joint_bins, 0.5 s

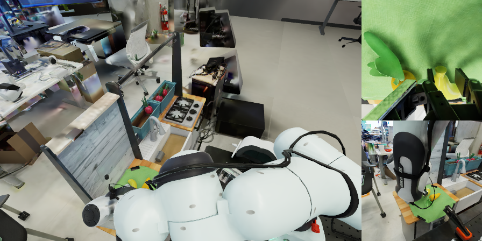R joints 50 72 -34 -96 -2 151 113, 603 88 26, 13 -55 -82, 97 24 -1, 32. Camera 218 343 911, 30 -66 -69, -91 -41 0

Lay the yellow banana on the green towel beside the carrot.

137 96 121 99 128 129 116 127
